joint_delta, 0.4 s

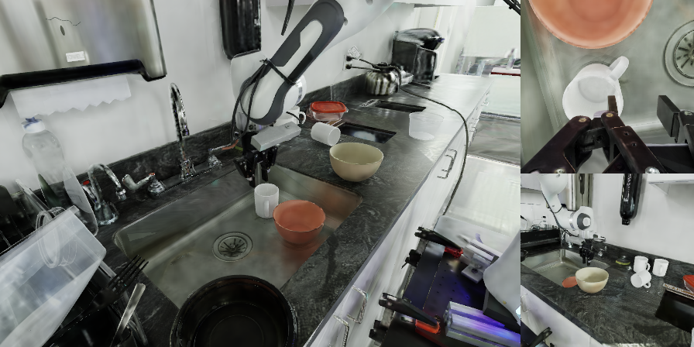R joints 4 29 2 -111 -4 138 19, 615 55 155, -2 -4 -100, 20 98 -5, 42. Camera 152 579 570, 57 -66 -49, -76 -64 -3

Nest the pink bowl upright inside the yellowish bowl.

R574435471388435517637501
